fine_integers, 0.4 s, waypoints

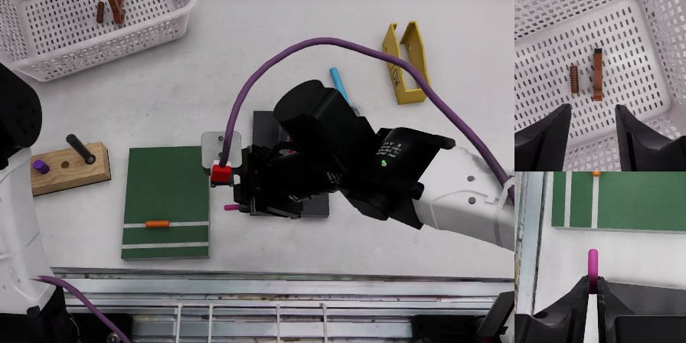R 172 41 110, -5 78 -62, 100 6 0, 7. L 574 283 187, 65 2 -76, 3 -100 0, 38. Camera -3 17 690, 36 1 -93, 1 -100 -1
17184,4075,11042,-16184,-17284,-7870,686,57399,28282,18679,-29324,-456,-10892,3787

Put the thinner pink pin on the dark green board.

17095,9162,8499,-16236,-16768,-8415,0,56026,28091,20528,-29575,-454,-10146,3760
